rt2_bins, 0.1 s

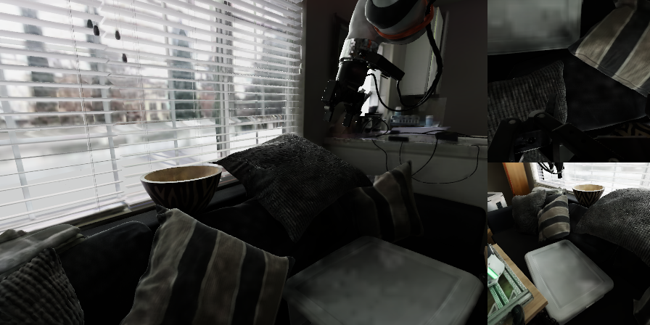R 487 19 690, 19 19 -96, 23 95 23, 88. Camera 212 701 732, 67 -71 -21, -73 -68 -3

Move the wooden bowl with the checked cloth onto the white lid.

0 139 132 125 130 128 119 0
